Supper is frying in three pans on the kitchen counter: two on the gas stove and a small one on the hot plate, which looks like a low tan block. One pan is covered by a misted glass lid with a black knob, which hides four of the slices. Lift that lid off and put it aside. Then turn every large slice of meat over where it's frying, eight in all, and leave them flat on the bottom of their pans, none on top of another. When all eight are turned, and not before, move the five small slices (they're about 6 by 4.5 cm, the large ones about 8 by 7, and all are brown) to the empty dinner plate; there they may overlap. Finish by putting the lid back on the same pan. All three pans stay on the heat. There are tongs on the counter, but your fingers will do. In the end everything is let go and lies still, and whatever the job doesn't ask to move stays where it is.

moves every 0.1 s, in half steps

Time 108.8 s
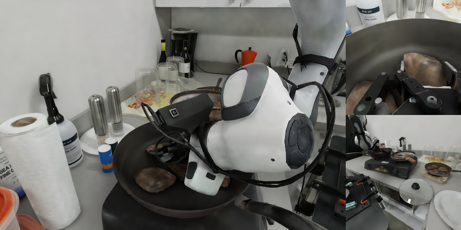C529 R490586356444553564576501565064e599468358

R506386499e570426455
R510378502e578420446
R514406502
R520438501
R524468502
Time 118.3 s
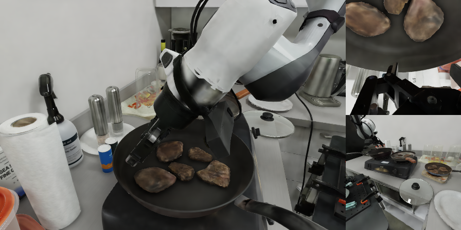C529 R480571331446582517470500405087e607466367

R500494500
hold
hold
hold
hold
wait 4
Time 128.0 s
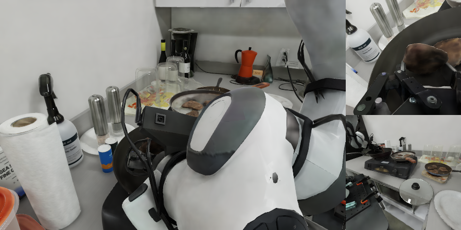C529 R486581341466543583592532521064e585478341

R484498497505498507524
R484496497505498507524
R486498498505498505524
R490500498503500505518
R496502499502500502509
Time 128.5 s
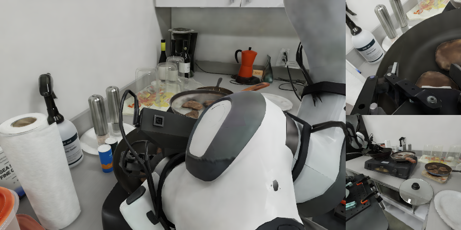C529 R484580340463541584591533524087e584478340

hold
hold
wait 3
R502488500494500499500
R502478500486500498500
R504456499469498491500
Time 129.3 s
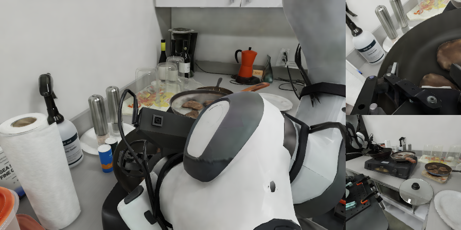C529 R483580340463542583591534523088e585478341

R511440498452494482500
R522428500436484467500
R535422500430472458500
R551436500425460449500
R561452496426450443500
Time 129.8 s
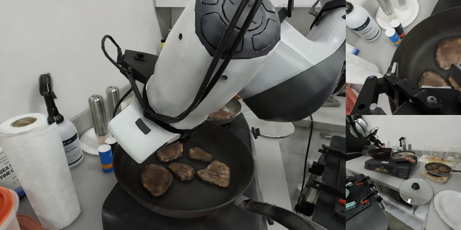C529 R484570340470578554595522520088e598467354

R566468491427444441500
R563476484427440441500e562490579
R558480477422440443500e536520587
R549480472420438444500
R537480470422444447500
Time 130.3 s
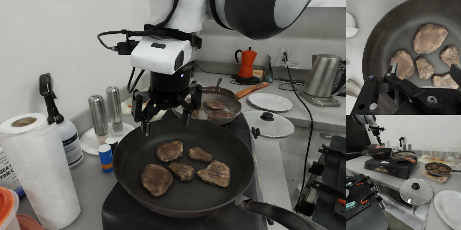C529 R496565342496600509589499546088e607466368

R528480468425448451500
R516484466435458463500
R508484467446468473500
R501484470462480484500
R497482471475486492500
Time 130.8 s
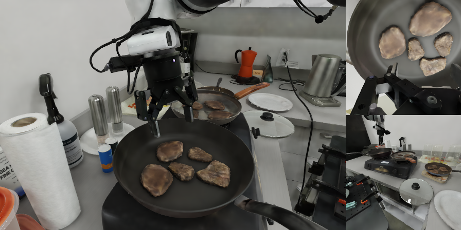C529 R500566341519596481578497562088e602478377

R494478475484490497500
R496476477490492500500
R497476481492494501500
R498476486492494501500
R500480490494496501500
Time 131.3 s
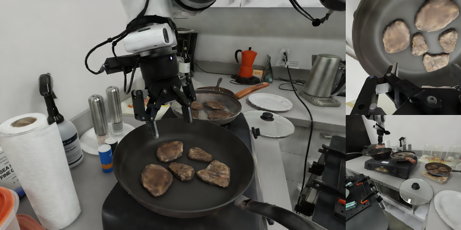C529 R499564338520595478576499565088e600480377

R501488496
R500494500
R502500502
R504500503
R504502503
R504502503
R504502503
R504502503
R504502503
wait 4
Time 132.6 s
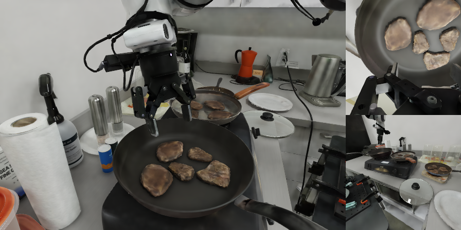C529 R499563337520595476576500565088e601480377

hold
hold
hold
hold
hold
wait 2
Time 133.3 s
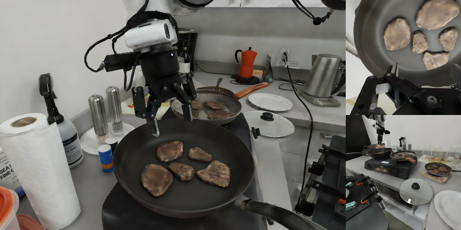C529 R500563338520595477576500565088e601480377

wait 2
R509504497497496495500
R519508497493490491500
R546514493484476477500
R566522491475464466500
R585532486465452454500
R590542480456444446500
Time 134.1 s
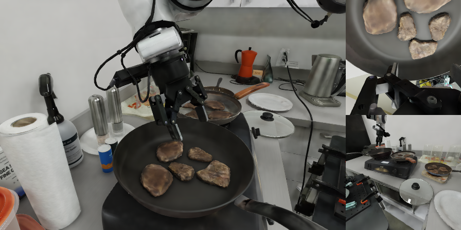C529 R512565338541588475562494578088e599482378

R583556475454448448500
R573568474455454452500
R551580476465468466500
R535584482474478475500
R518578487482488485500
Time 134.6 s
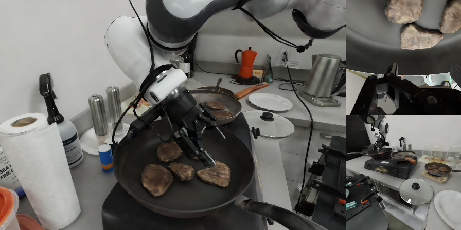C529 R526577334565570471542498591088e591495378

R507570495489492490500
R498560500493494495500
R491554503496494499500e479534490
R488548502e480530489
R486544502
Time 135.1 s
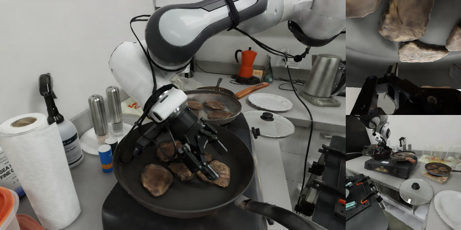C529 R528585334568567470541499591088e589500379

R486536498
R486532498
R488528498
R488524500
R488524500
R488522500
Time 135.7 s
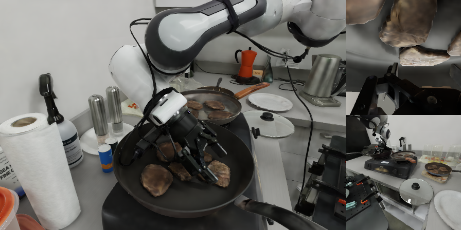C529 R528587333568567470541500591088e589501379

R488522500
R490520500
R492514499498498498460
R496506499498498498460
R500498502500500498460
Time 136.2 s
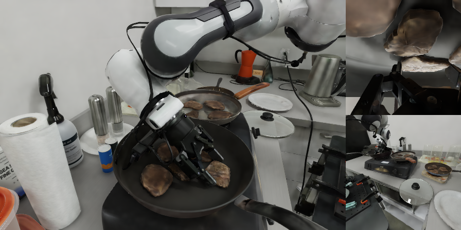C529 R526589333568567471540500592075e587503378

R504504501500500498460
R504504501500500498460
R504504501500500498460
R504492501500500498460
R504480501
R504444501
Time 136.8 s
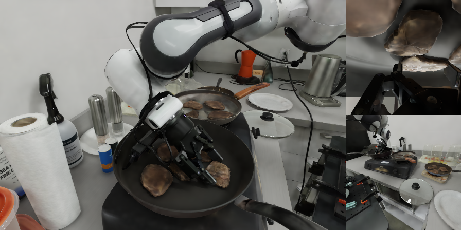C529 R526589333568567471539500592073e587503377

R504406501
R504384499
R504374499
R506398501
R508428501
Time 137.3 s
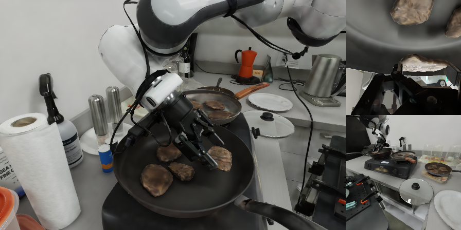C529 R525576334568568472538501593073e588499377

R510452500
R513466496
R513468496
R513468496
R511470498
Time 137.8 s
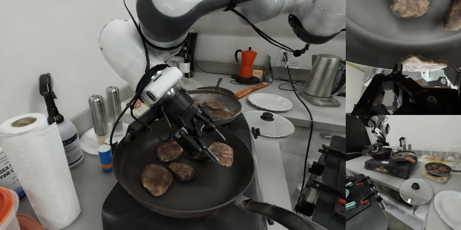C529 R525574333568567471539501592073e588497376

R508476499
R508486501
R506496499
R504502499
R502506498
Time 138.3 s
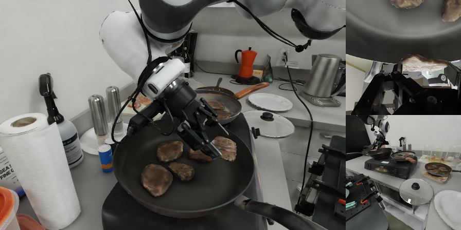C529 R526571333569567471539499592073e590495377

R498506498
R496506499
R496504499
R494504499
R494504499
R494504499
R496504499
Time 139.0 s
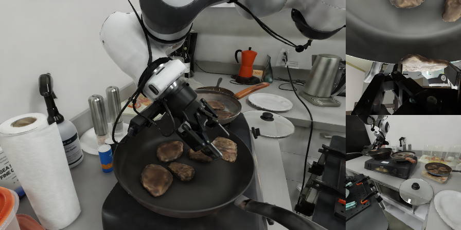C529 R527571333569567471539499592073e590495377

R496504499
R498504500
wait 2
R500502500507504497490
R500502500513508494490
R500498498529520486490
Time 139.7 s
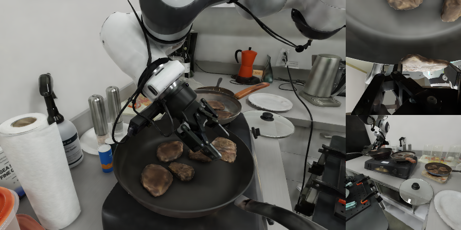C529 R527571333568567471542496591073e589495376

R501496496544530481490
R499490494561540474490
R499484494574548468490
R499476494583552465490
R501470496585552461490
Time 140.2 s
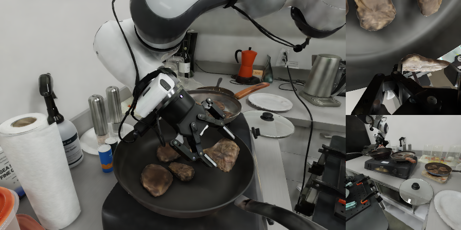C529 R527572332573564476561456566073e586494371

R500466498587554462490
R500466500587554462490
R500468500587556462490
R500470498585556461490
R501472496585556461490
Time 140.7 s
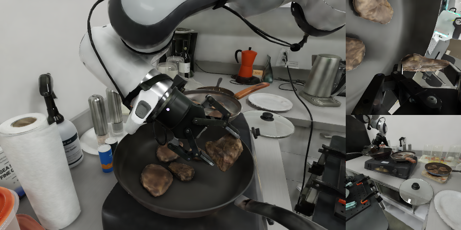C529 R528570330580557481560420510073e581495361

R499474496586556459490
R499478494586558459490
R499482492586558459490e472530449
R498492489586558459490
R500498490586558459490
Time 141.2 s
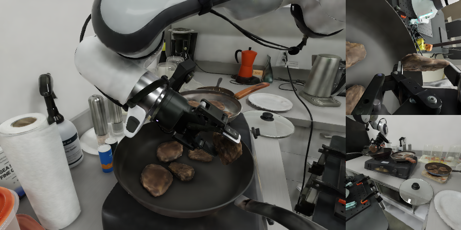C529 R528567329585549478532421448073e578497354

R500504488586556457490
R500510488584558457490
R500516488584558457490
R500520488584558457490
R502522490584556457490
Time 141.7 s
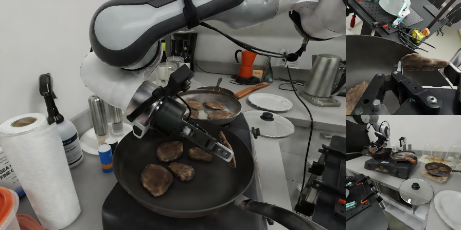C529 R528570327586541469489457410073e576500351

R502524488584556457490
R500530488575548462490
R500536486566542466490
R504544488549530476490
R506548489535522482490
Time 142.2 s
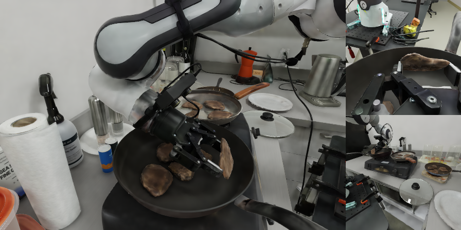C529 R527576326583540461458499409073e575502351

R508546491522512487490
R510544491514506490490
R508536491507502493490
R508530491505502493490
R507520493505500495490
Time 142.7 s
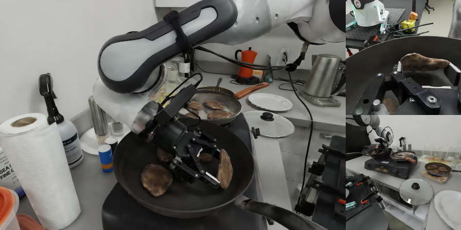C529 R527582326583540460454506411073e574504351

R505514495505500495490
R505510495505500495490
R505506495505500495490
R505506495503500494515
R505506493503500494515
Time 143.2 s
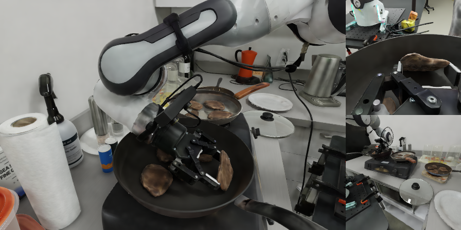C529 R528583326583539460454506411075e574505350

R505506493503500494515
R505504495503498496510
R503502496
hold
hold
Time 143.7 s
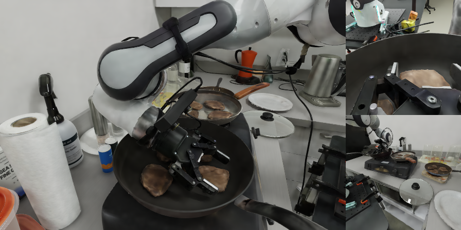C529 R528584325584539461455508411088e574505350

R499496504
R499496504
R500496502
hold
hold
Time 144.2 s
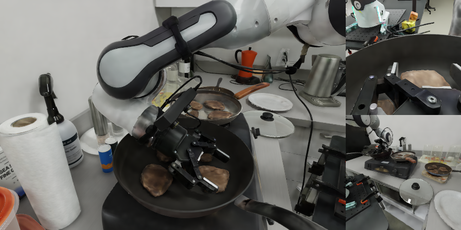C529 R528583325584539461455508411088e574504349

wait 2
R500492500503500505500
R500482500506500511500
R497462506514502525500
R496446510522502538500
R498430526534504554500
R503424545542506566500
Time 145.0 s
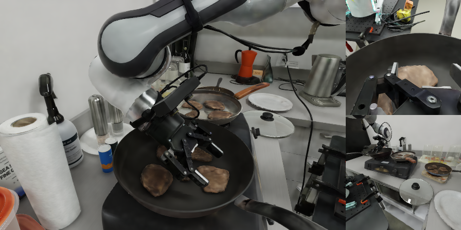C529 R522578325574556462451507413088e579492348

R505434570550510575500
R510448587556512580500
R515466596557514582500
R520478599557516582500
R526486589552514576500
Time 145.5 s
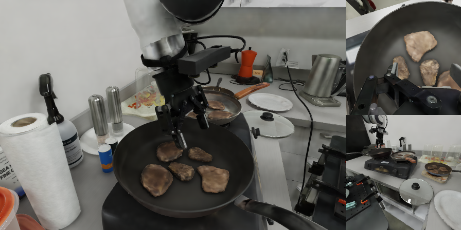C529 R511570339531593480438504422088e601462344

R529490580547512569500
R535492560538508553500
R535496544530504539500
R536498526520500524500
R534500516514498512500
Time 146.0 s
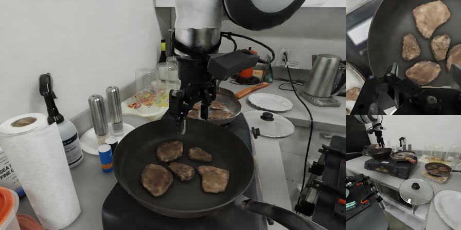C529 R511568348503600496432499426088e617451340

R529500511509496508500
R525502508507496505500
R523502508508496503500
R523502508508496503500
R523502506506496503500
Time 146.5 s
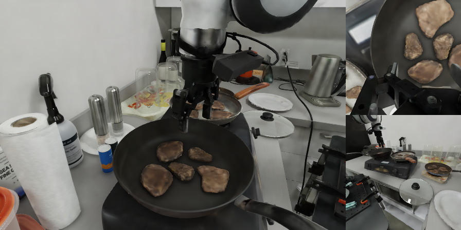C529 R512568349501600498433499426088e619450339

R520502503
R516502501
R508502501
hold
R496502499
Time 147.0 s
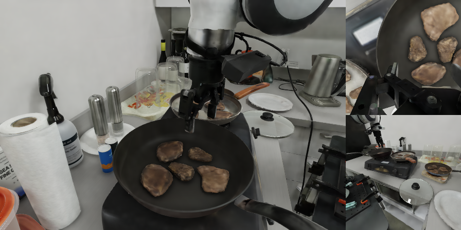C529 R515568350500600500433500426088e622449338

R494502499
R494502499
R494502497
R494502497
R494502499
R494502499
R494502501
R494502501
R494510501
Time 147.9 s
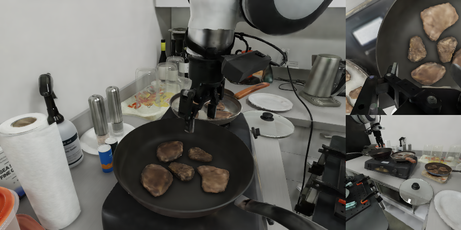C529 R515568350500600500433500426088e621449339

R494520499
R496538499500500498477
R496554499500500498477
R498570502500502500479
R498580502500502500489
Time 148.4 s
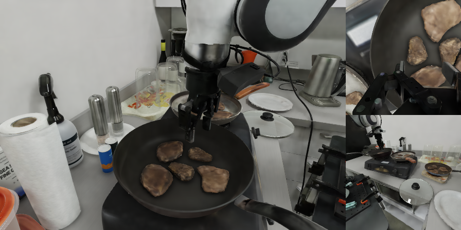C529 R514576349500600499434500425065e617451340

R502576502
R504568501
R506554501
R506542501
R508532503
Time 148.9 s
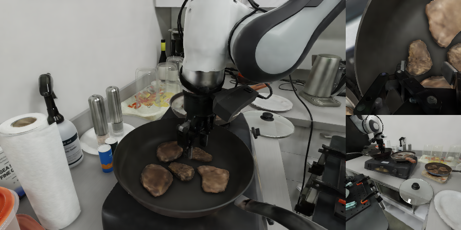C529 R513587349501600499434499425064e611454342

R508524503
R507518505504506501500
R509512506504506501500
R509508506
R510504504
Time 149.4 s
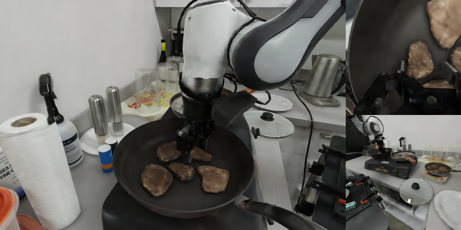C529 R513590349500600499434499425064e609455343

R510502504
R510502504
R510502504
R510502504
R508500501502502500460
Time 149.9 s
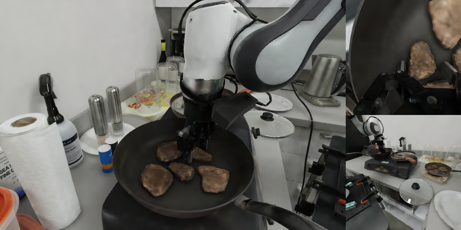C529 R513590350500600500433500426063e609455343

R506496499500500500460
R506498499500500500460
R505502495500500500460
R505504495498500498460
R503504494498500498460
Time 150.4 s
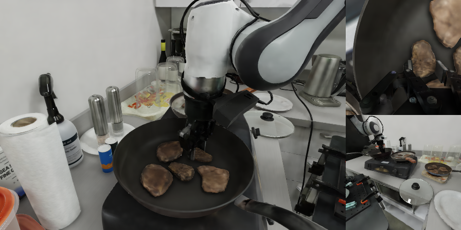C529 R514589350500600501432500426043e610455342

R503492494498500498460
R503480494
R505444495
R505406497
R503386496
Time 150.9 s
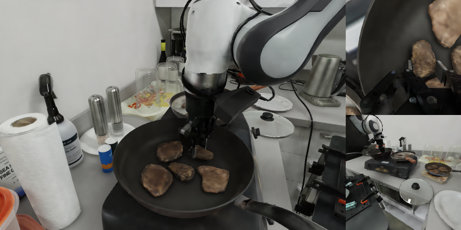C529 R514585350500600501432501426042e612454341

R501376496
R499406496
R497438495
R497466495
R497482495494496497490
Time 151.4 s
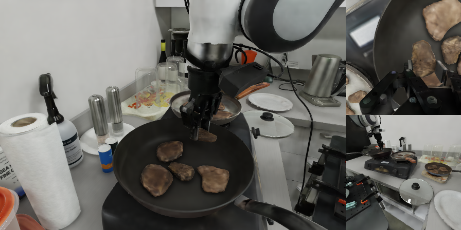C529 R515573350500600502432501427042e619450339

R495484495494496499490
R495484495494496499490
R494484499
R494486501
R495490503
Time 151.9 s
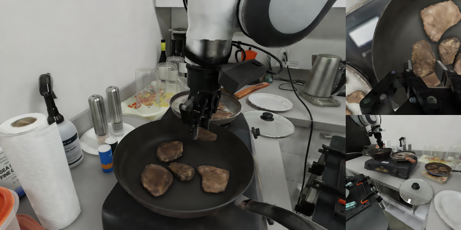C529 R514572349500600500433500426042e619450339

R499494504
hold
hold
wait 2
R510498512
R518496523500502500490
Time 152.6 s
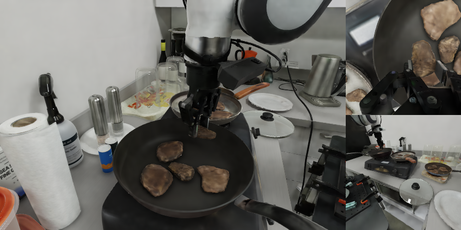C529 R514571350500600499433500426042e620450339

R540488555500504500490
R560482581
R583474613502506500490
R600468632502508500490
R610468642502508500490
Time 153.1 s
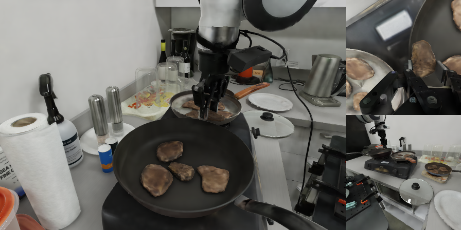C529 R524568368501600500430500428042e626447341

R614470643502508500490
R615476641500508502490
R613482638500508502490
R611486640500508502490
R611488640500508502490
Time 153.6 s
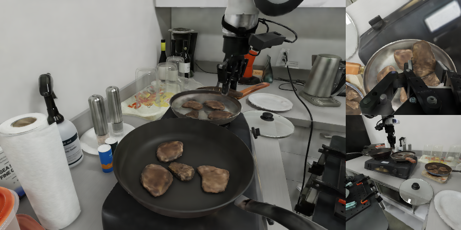C529 R545563397501600500426500432042e636445342

R607488639500506500490
R605490639500506500490
R602490641502506500490
R600488646502508500490
R597492650502508500490
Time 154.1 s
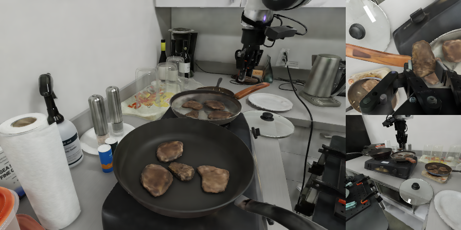C529 R566560423500600500423500436042e640445345

R594498653500508500490
R590514657500506498490
R587528658498506498490
R583550658498506498490
R581566659499508496490
